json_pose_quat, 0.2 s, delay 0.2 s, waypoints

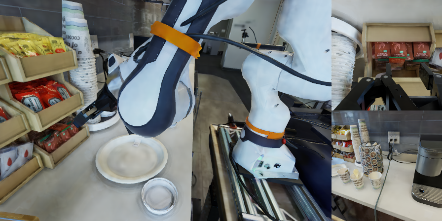R 559 155 137, 73 -6 -68, 8 100 0, 46. Camera 282 516 393, 10 -88 -46, -98 -16 9
{"arm": {"position": [0.559, 0.155, 0.137], "rotation": [0.401, 0.038, 0.915, -0.018], "gripper": 0.046}}

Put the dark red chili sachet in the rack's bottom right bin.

{"arm": {"position": [0.549, 0.152, 0.141], "rotation": [0.389, 0.032, 0.920, -0.014]}}
